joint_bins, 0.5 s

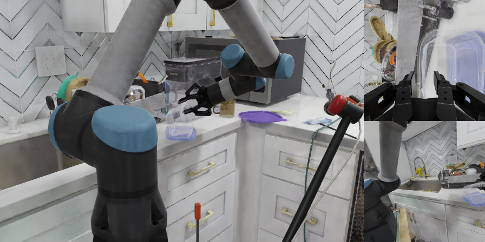R joints -232 -53 91 -85 -34 -53, 602 -224 112, 42 81 -42, -12 -41 -90, 31. Camera -628 5 410, 95 -17 -27, -17 -98 0

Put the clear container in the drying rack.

128 127 128 128 128 129 0
